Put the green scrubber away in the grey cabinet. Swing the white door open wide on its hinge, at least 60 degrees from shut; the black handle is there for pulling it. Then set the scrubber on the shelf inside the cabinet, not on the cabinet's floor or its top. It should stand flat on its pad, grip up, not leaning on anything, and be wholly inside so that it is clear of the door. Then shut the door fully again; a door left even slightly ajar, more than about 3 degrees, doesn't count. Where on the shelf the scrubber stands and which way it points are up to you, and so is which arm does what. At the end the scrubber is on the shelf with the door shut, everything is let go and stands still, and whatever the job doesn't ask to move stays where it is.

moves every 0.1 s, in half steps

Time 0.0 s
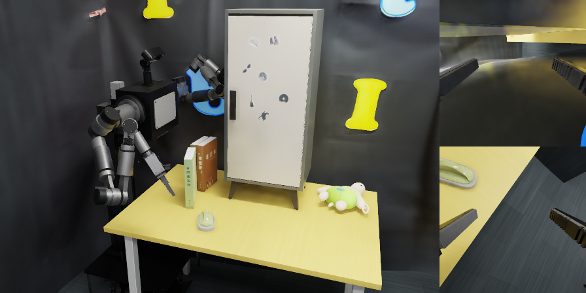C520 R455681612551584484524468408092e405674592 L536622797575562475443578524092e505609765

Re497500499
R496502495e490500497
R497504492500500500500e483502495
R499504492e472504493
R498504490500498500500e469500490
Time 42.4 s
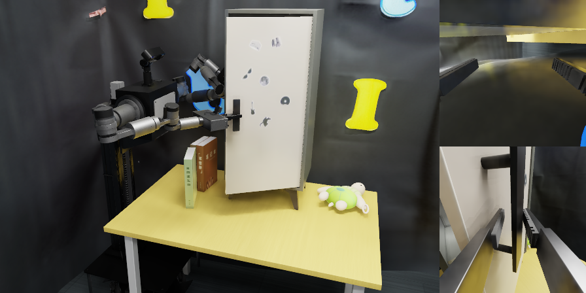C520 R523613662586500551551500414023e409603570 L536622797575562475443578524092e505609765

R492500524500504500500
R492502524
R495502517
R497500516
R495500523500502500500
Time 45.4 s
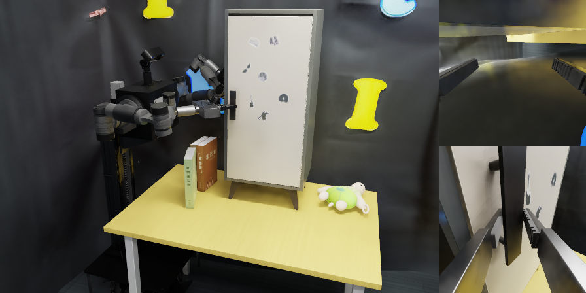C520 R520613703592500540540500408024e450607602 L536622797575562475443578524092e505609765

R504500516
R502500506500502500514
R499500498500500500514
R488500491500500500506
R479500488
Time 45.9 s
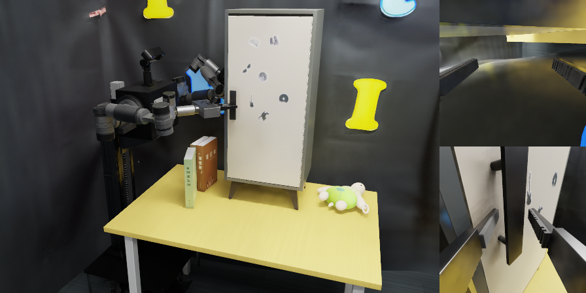C520 R519613703592500539539500408038e451607603 L536622797575562475443578524092e505609765

R476500487
R476500487
R476500487
R479500488
R481500490
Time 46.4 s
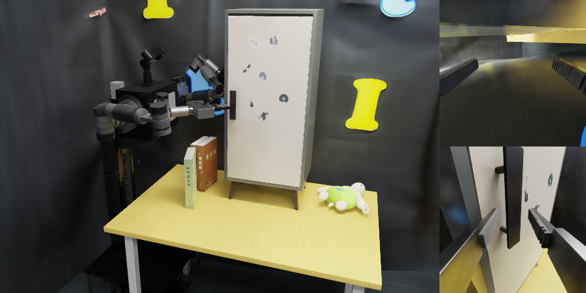C520 R513613700592500539539500408038e449606601 L536622797575562475443578524092e505609765

R484490491e491474493
R486482490e488466491
R486478490
R484478491
R484478491
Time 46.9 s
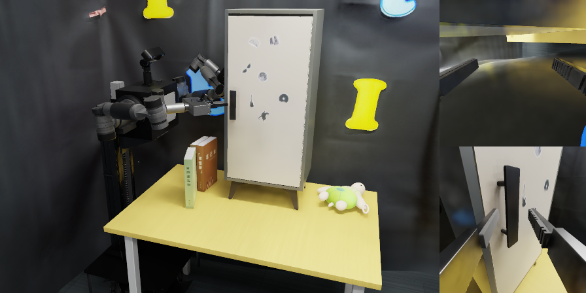C520 R509608698592500539539500408038e446600599 L536622797575562475443578524092e505609765

R486478490
R487480492
R494488496
R499498498e493486498
Re495488498
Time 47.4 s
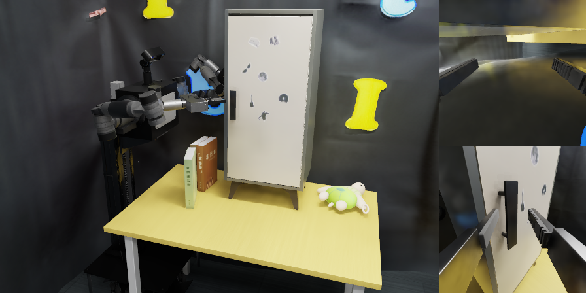C520 R506605697592500539539500408038e444595598 L536622797575562475443578524092e505609765

hold
hold
hold
hold
hold
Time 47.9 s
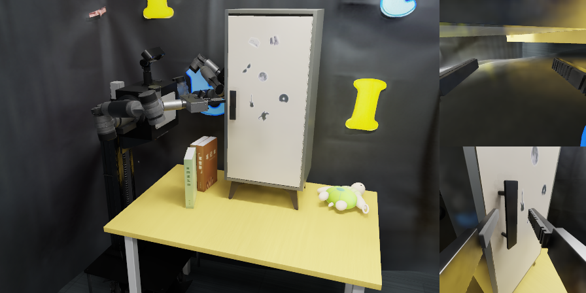C520 R506605697592500539539500408038e444595598 L536622797575562475443578524092e505609765

hold
hold
hold
hold
hold
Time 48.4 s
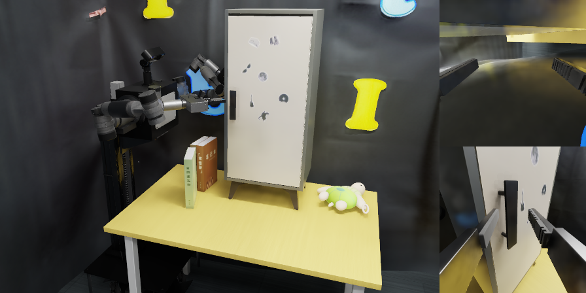C520 R506605697592500539539500408038e444595598 L536622797575562475443578524092e505609765

hold
hold
hold
hold
hold
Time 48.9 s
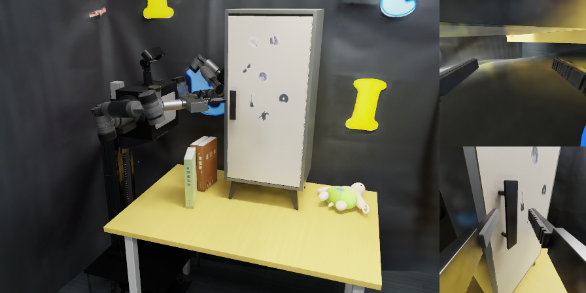C520 R506605697592500539539500408038e444595598 L536622797575562475443578524092e505609765

done
